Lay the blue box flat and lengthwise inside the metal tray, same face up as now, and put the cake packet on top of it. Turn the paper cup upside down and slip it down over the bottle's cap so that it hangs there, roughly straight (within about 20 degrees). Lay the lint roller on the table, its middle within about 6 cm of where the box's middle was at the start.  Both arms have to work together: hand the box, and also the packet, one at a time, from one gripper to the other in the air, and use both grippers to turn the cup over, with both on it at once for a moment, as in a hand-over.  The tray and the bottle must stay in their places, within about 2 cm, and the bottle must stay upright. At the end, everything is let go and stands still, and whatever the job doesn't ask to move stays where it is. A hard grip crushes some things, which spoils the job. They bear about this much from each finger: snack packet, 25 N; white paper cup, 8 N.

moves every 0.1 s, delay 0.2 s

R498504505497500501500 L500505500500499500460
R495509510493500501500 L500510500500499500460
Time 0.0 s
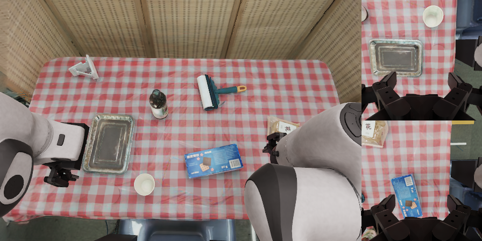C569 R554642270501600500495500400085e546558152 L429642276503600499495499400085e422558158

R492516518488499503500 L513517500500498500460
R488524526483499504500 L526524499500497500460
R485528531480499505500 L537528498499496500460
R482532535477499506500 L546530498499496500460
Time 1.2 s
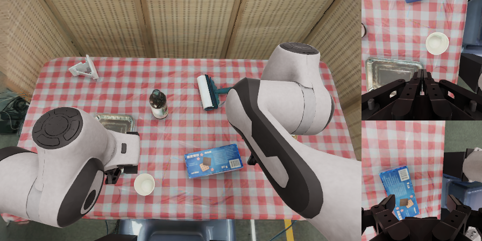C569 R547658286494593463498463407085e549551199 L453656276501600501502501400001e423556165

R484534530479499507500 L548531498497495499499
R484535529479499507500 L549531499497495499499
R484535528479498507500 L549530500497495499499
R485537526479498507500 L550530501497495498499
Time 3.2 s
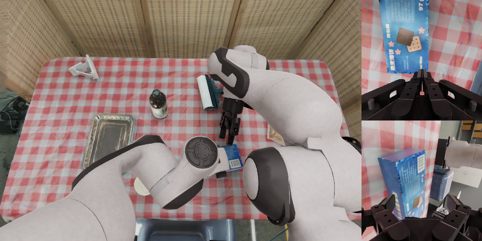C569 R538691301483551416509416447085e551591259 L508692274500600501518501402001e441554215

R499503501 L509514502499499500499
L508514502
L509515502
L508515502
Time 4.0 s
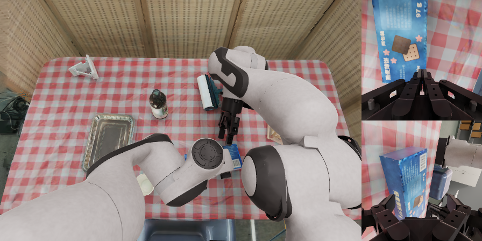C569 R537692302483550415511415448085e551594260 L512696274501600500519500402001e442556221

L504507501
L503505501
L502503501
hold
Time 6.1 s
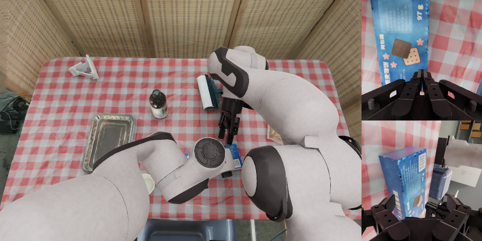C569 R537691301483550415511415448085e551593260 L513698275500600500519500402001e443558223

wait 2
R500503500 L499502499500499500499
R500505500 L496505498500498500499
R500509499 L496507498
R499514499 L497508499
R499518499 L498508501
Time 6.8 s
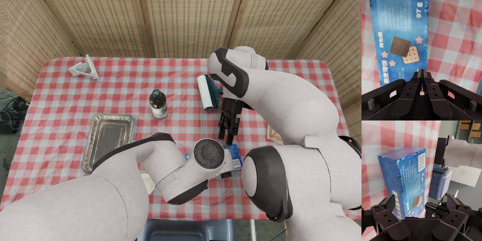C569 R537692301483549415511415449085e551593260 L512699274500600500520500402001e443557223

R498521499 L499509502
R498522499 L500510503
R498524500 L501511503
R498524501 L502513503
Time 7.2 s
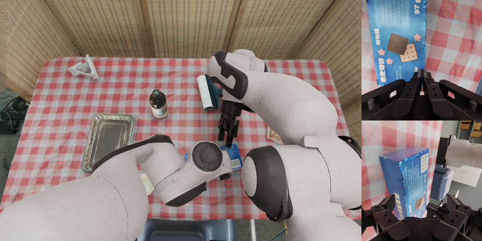C569 R537694300482550415510415448085e551593260 L511700273500600500521500402001e443557223

R497524501 L502514503
R498521502 L504513499
R498518503 L504512496
R498514504 L505511492
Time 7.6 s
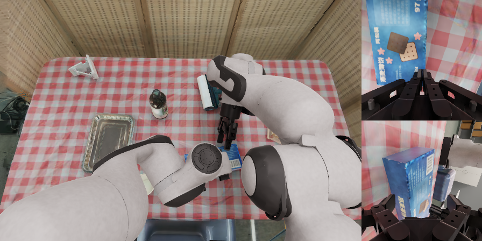C569 R537698299482550415510415448085e551594261 L511701273500600501521501402001e443558223

R499512504 L506511488
R499510505 L506511487
R499510505 L506512485
R499509504 L506512485
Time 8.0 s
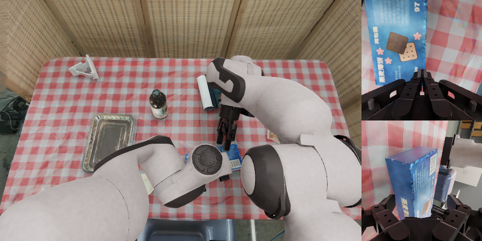C569 R536700298482550415510415448085e551595261 L511701273500600501521501402001e444558223

R499507504 L506512485
R500505504 L505512486
R500502504 L505512486
R501500503 L504512488
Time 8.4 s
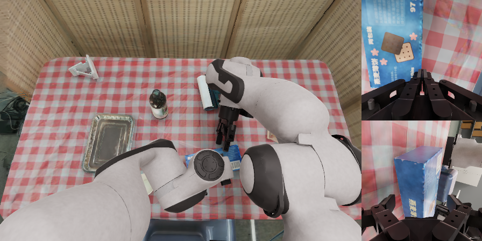C569 R536702298482550415510415448085e551596262 L512701270500600502521502402001e444557222

R501498501 L504512489
R501497500 L503512491
R501497499 L503511493
R502497498 L502511495
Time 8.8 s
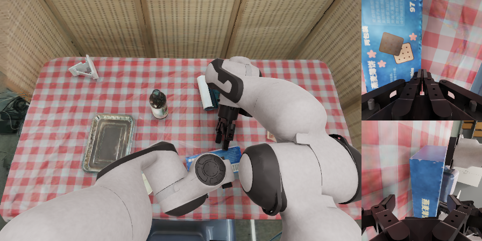C569 R536703300482550415510415448085e551598262 L513701268500600502521502402001e444557221

R502498497 L502511496
R502498498 L502510496
R502499498 L502510497
R502499499 L502510497
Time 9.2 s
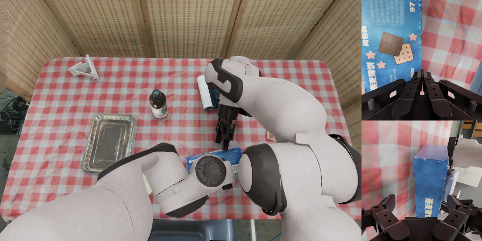C569 R536703300482550415511415448085e551598262 L513701267500600502521502402001e445557221

R502499499 L502510497
L502510497
L502510497
L501510497
L501510497
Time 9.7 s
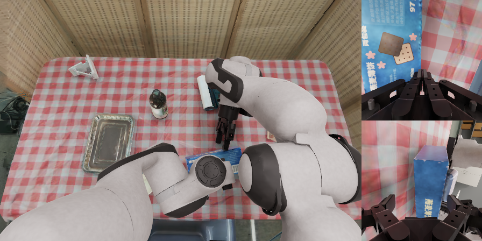C569 R536702300482550415510415448085e551598262 L513701267500600502521502402001e445557221

L501510497
L501510497
L501510497
L501510498
R501499499 L501510498
R502500498 L501510498
R504500496 L501510498
R505500494 L501510498
R506500492 L501510498
R507500490 L501510498
R506499486 L501510498
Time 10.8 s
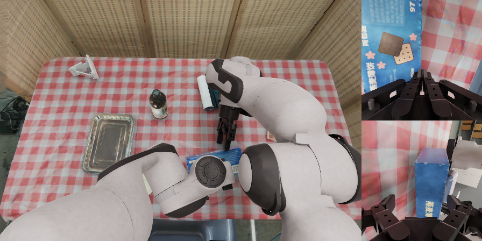C569 R537703299483550415510415448085e551597262 L513701267500600502521502402001e445557221

R505499483 L501510498
R504499481 L501510498
R503499481 L501510498
R502499485 L501510498
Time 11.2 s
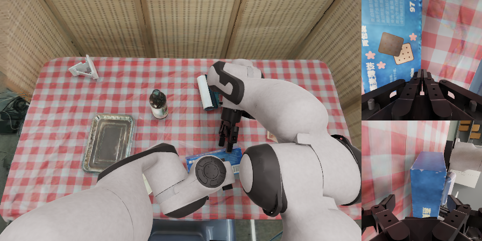C569 R539703296484548414511414450085e551596262 L513701267500600502521502402001e445557221

R502499487 L501510498
R502499488 L501510498
R502499489 L501510498
R502498489 L501510498
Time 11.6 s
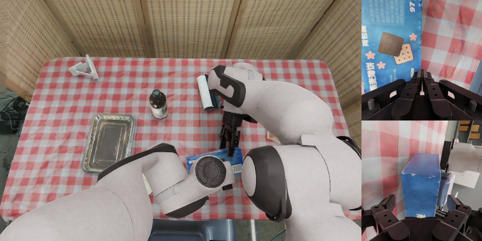C569 R540702292484548414511414450085e551593260 L513701267500600502521502402001e445557221

R501497490 L501510498
R501498491 L501510498
R501498493 L501510498
R501500495 L501510498
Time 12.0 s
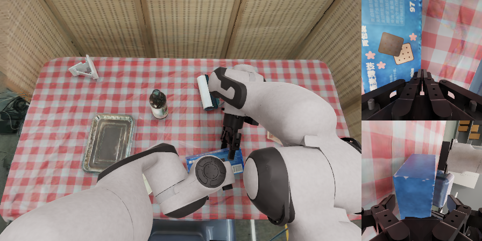C569 R540702290484548414511414450085e551591259 L513701267500600502521502402001e445557221

R501501496 L501510498
R501502497502502501460 L501510498
R501502498502502501460 L501510498
R500502498502502501460 L501510498
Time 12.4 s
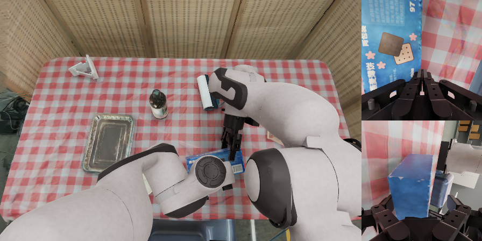C569 R540701289484548414511414450084e551589258 L513701267500600502521502402001e445557221

R500500497501502501460 L501510499
R498499497501501501460 L501508500
R497500498501501501460 L501507502
R497500499500501501460 L501506502
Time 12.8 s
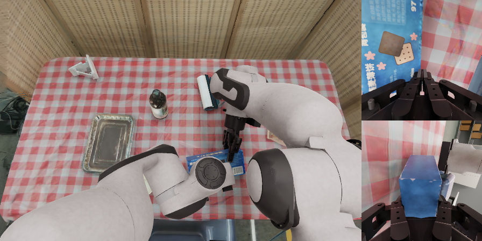C569 R541701289483550415510415448043e552589257 L513702266500600501521501402001e445557221

R497500499499501500460 L501505503
R497500499 L501505503
R497500499 L501505503
R497500499 L501505503
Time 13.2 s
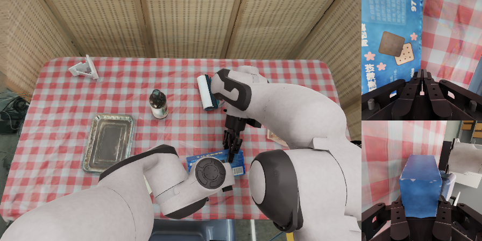C569 R541701289482550415510416447042e552587257 L513703265500600501521501402001e445557222

R497500499 L501505503
R497500499 L501505503
R497500499 L501505503
R497500499 L501505503
R497500499 L501505503
R497500499 L501505503
R497500499 L501505503
R497500499 L501505503
R497500499 L501505503
R497500499 L501499503
R497500499 L501493503
R497500499 L498479503498499499540
R497500499 L496464503497498497540
R498500500 L495459504498499497540
R500498501 L489449506499499496540
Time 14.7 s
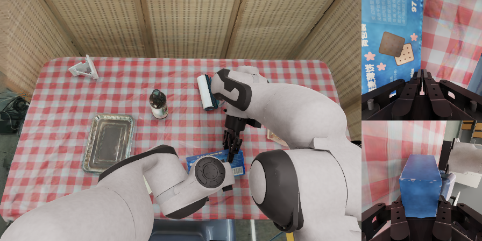C569 R541701289482550415510416448042e553587257 L513702265501600500522500402002e445557222

R503494504 L484444504498498495540
R503491505 L480442502498498494540
R503492506 L482454500499499496535
R503481506502500500490 L479447501498499494524
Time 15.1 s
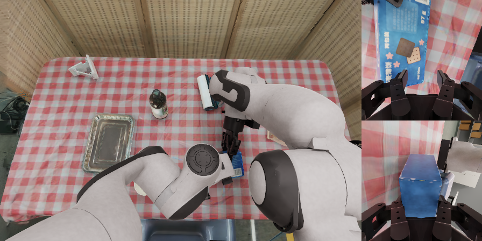C569 R540701287483549414511414449042e552587257 L513691267507600496525494403056e441554212

R503469507503500500490 L477438503496497492512
R496459512510498502490 L474428508494497489500
R488454517516496504490 L472420511494496487500
R483457517519494505490 L477424511494497487500
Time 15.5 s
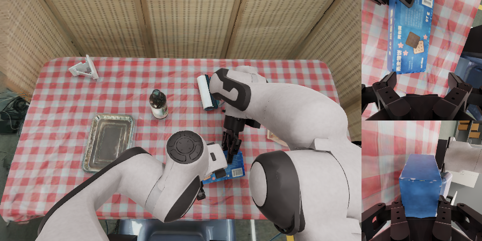C569 R540698287483548414511414450042e552587256 L508680269512599494528491404085e437551200

R481463515519493506490 L482432510495498488500
R481471512519493506490 L486441509495499488500
R488483508514495505490 L494458504496500490500
R488486508513495504490 L495460506495500490500
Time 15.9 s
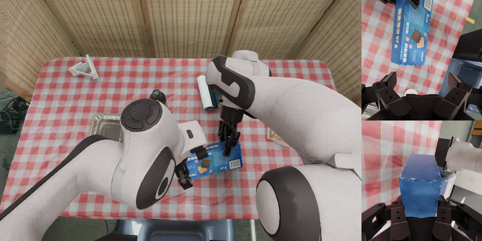C569 R534685293485560421517423438042e551577248 L498658275522597490534482407085e430551186

R487486511513494504490 L494459508494500490500
R483484514515493505490 L491452512494500489500
R487486512513495504490 L494458510496501490500
R487485511513495504490 L494459514496501489500
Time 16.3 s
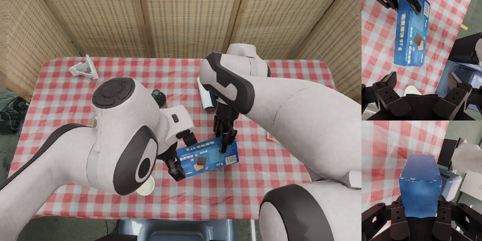C569 R530680295487568428522431431042e549571243 L493650278528595486536477410085e428551184

R488485511512495504490 L493460517495501489500
R487484512513494504490 L491458521494500488500
R490487510511495503490 L496466518495501489500
R492490508509496503490 L501484523495501488500
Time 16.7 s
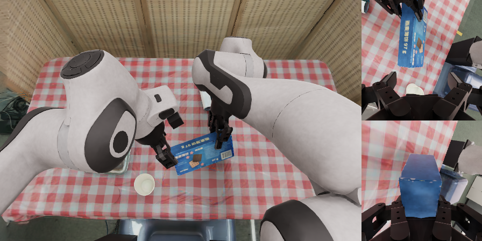C569 R526676298489574434527438426042e548568239 L488641284533593484538472412085e427551185

R494492507508496503490 L507501528494501487500
R496494507507497503490 L509510529493502488500
R498496506506498502490 L514521525493501487500
R499496505505498502490 L519527521493501487500
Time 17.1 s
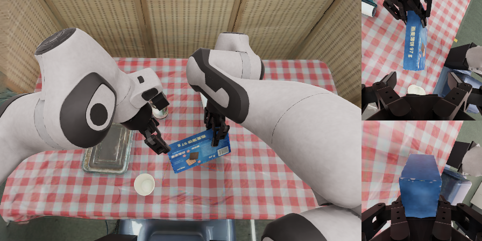C569 R523674299490578438530443423042e547565236 L484638291540590482539465415085e427550191

R500497504504498502490 L523529515495500487500
R500497504504498502490 L521520511497501489500
R500497504504498502490 L520514508498501490500
R500497505504498502490 L520508505499501490500
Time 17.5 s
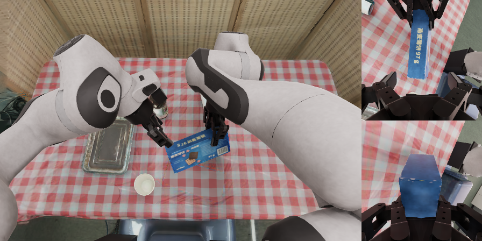C569 R522673299490579439531444423042e547565235 L486650296547585476538456419085e428550203

R500497504504499501490 L520504504500501491500
R501497502 L519503504500501491500
R501498500 L519502503501501492500
L518500502501501492500
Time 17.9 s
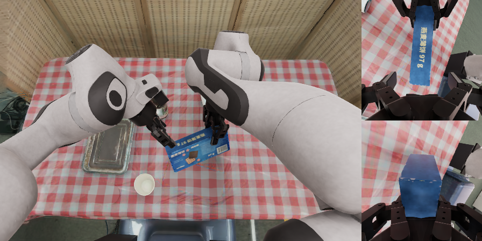C569 R522673300490580441533447422042e546564234 L488657297551582473537451421085e429551209

L517497502502501493500
L516496501502502493500
R500502501 L516496501502502493500
L517497500501502492500
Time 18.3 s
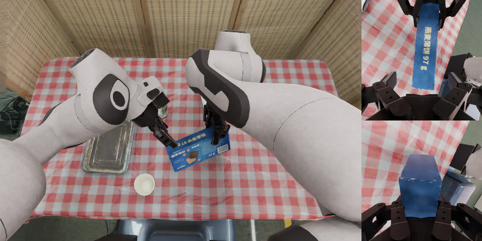C569 R522672300490581442533448421042e546564233 L490660297552581473537449422085e430552212

L517498501501501492500
L516496501502501493500
L514494501502502494500
L514491501503502494500
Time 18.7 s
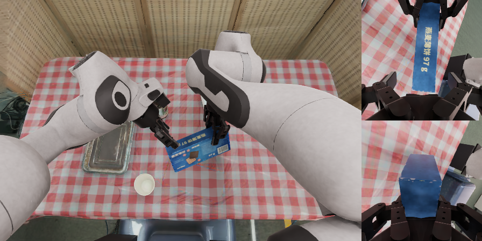C569 R522672300490581442532448421042e546564233 L491662297554579472537448423085e430552214

L514489501503502494500
L514489501503502494500
L514489501503502494500
L511490501503501495500
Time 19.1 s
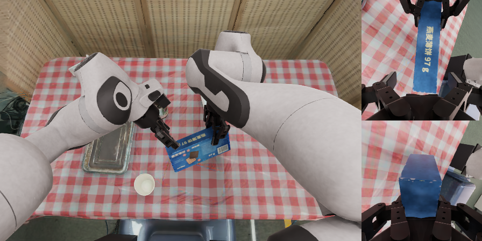C569 R522672300490581442532448421042e546564233 L491663297554579471536447423085e430553215

L507491501502501497500
L503493501
L500494501
L499496500
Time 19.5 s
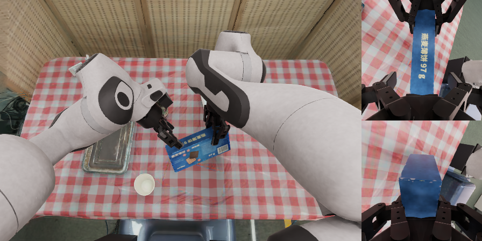C569 R522672300490581442532448421042e546564233 L494662297557577472533447422085e431553214

L499498499
L499499498
L499500498
L499500498
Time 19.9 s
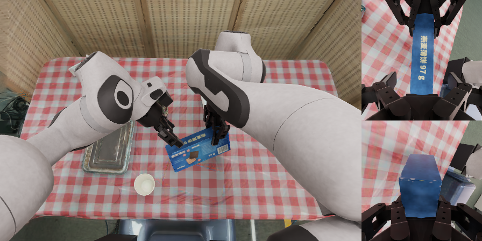C569 R522673300490581442532448421042e546564233 L494660298558577473533448421085e431553214

L499500498
L499500498
L499500498
L499500498
hold
